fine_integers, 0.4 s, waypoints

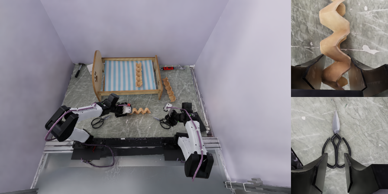R 156 -232 77, 34 61 -72, 88 -48 1, 33. L 225 76 37, 19 -68 -71, -97 -3 -22, 43. Camera -193 -20 974, 51 -5 -86, 0 -100 6
15605,-23156,7679,-22364,-13313,-9164,3252,22451,7619,3661,17934,-18949,9544,4254

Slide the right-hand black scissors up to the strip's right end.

15292,-23145,7179,-22328,-13371,-9002,3176,21637,7711,2236,17994,-18623,9025,4044
